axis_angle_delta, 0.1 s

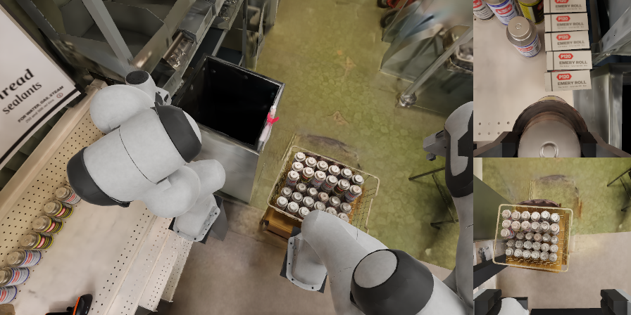R 311 -454 429, 0 0 -100, -1 -100 0, 78. L 224 520 209, -1 10 -100, 100 -4 -1, 43. Camera -137 25 1029, 37 14 -92, 36 -93 0

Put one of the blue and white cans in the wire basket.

right position: 0.0 0.0 0.0
left position: 2.4 -2.5 0.1; rotation: -0.70 0.16 -0.70 0.6; gripper: 2.9
